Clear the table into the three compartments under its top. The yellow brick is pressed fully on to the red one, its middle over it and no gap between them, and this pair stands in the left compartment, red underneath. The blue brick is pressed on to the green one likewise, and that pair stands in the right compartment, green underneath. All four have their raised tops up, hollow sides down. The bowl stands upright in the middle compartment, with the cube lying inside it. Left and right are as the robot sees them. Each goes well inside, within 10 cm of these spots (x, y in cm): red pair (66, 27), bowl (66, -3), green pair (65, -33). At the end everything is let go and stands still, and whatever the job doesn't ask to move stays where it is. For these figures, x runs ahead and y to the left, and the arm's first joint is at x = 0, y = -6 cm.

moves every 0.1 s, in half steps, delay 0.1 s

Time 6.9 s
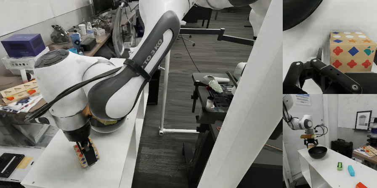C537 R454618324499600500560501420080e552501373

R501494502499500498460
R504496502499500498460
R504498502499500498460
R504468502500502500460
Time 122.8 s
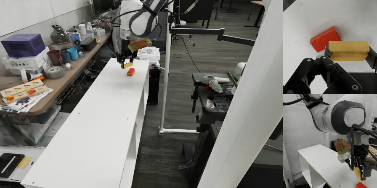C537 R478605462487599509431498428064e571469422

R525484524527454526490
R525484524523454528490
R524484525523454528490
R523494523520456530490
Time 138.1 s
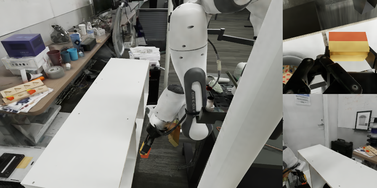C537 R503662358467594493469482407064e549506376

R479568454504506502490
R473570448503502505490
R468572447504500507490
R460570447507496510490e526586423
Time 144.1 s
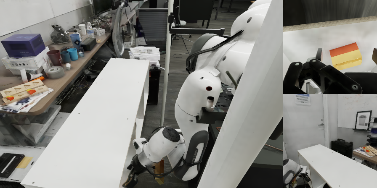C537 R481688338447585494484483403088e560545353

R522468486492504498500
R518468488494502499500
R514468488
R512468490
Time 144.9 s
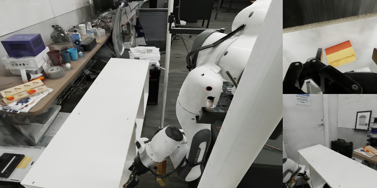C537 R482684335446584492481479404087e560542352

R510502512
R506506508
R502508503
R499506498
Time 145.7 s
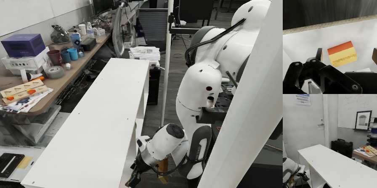C537 R484684336448585492481480404087e559539353

R496504498
R494504499
R494504499
R496504498
R497504499
R497504499
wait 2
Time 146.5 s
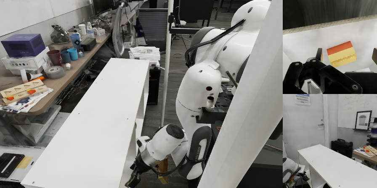C537 R484684336448585492482479404087e559540353

hold
hold
hold
hold
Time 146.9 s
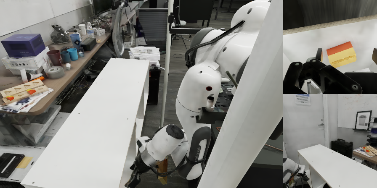C537 R484684336448585492482479404087e559540353

hold
hold
hold
hold
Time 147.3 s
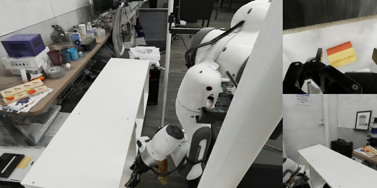C537 R484684336447585492482479404087e559540353

hold
hold
hold
hold
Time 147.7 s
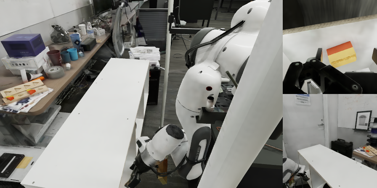C537 R484684336447585492482479404087e559540353

hold
hold
hold
hold
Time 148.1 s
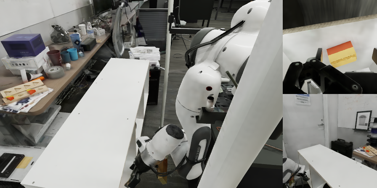C537 R484684336447585492482479404087e559540353

done
